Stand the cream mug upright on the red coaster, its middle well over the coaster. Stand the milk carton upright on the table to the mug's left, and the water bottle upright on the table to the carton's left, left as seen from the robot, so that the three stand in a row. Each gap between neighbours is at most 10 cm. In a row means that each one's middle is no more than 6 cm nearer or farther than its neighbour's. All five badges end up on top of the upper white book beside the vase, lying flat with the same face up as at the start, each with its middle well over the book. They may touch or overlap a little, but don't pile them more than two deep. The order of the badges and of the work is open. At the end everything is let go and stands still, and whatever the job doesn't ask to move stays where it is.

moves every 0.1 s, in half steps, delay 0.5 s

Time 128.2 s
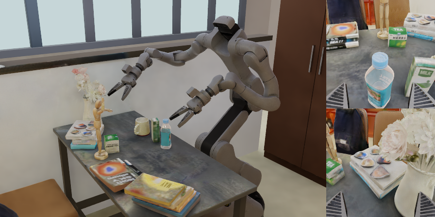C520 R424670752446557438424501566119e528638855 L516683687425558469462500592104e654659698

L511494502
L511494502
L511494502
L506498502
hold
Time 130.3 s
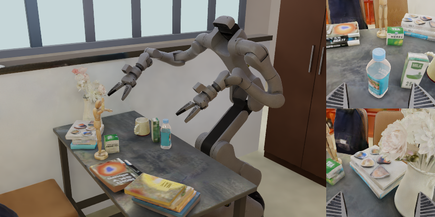C520 R424670752446557438424501566119e528638855 L524679691425558469462500592104e661656703

done
